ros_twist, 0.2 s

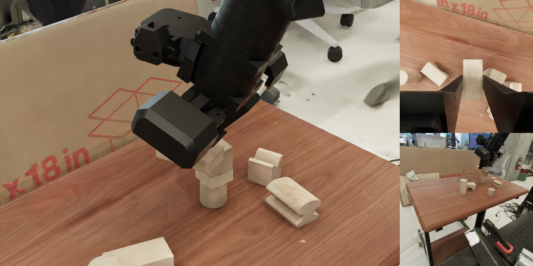R 514 -25 102, 37 12 -92, 32 -95 0, 26. Camera 112 319 457, 63 -56 -54, -66 -75 0

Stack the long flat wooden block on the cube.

twist: {linear: {x: 0.024, y: -0.086, z: 0.018}, angular: {x: 0.01, y: 0.00, z: -0.91}}
gripper: {position: 0.022}
